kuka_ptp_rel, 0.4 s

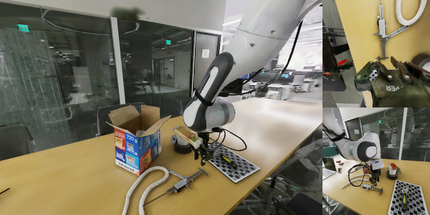R joints 37 17 -28 -141 15 154 85, 473 58 97, -2 0 -100, 100 2 -2, 44. Camera 65 431 531, 88 -38 -29, -41 -91 -3

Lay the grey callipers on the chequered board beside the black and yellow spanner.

PTP_REL {A1 -0.05, A2 -0.06, A3 0.92, A4 0.29, A5 -0.63, A6 -0.48, A7 -2.31}
GRIP(43.6)
